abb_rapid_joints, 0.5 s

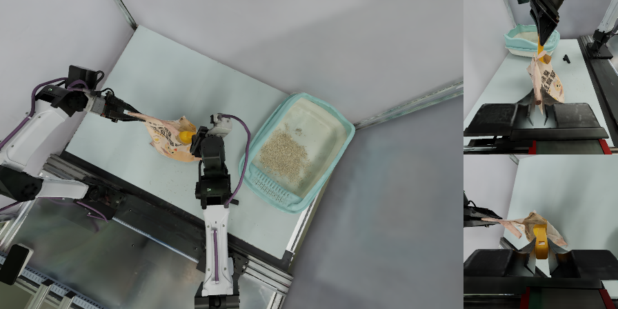R joints 29 97 87 -25 -17 29, 384 -17 250, 55 63 -55, 34 -77 -54, 21. L joints 7 98 79 -49 82 74, 361 188 252, 17 -98 -12, -98 -16 -11, 11. Camera 313 -176 907, 11 4 -99, 44 -90 1
T_ROB_R: MoveAbsJ [28.7,97.3,86.5,-24.6,-16.7,29.1], vmax, fine, tool0;
T_ROB_R: g_MoveTo 21.4;
T_ROB_L: MoveAbsJ [6.6,97.5,79.0,-49.4,82.4,73.8], vmax, fine, tool0;
T_ROB_L: g_MoveTo 11.3;

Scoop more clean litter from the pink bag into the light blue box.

T_ROB_R: MoveAbsJ [21.6,104.3,92.4,-23.4,-43.6,7.5], vmax, fine, tool0;
T_ROB_R: g_MoveTo 0.0;
T_ROB_L: MoveAbsJ [6.0,96.5,78.3,-47.7,81.5,72.9], vmax, fine, tool0;
T_ROB_L: g_MoveTo 0.0;
